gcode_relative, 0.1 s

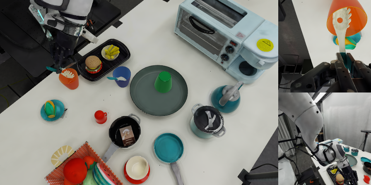R 366 -232 146, -2 -63 -78, 100 -1 -2, 14. Camera 910 -370 857, -30 34 -89, 75 66 0

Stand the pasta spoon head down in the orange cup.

G91 G1 X-0.2 Y0.0 Z-4.3 A0.0 B0.0 C0.0 S0.3
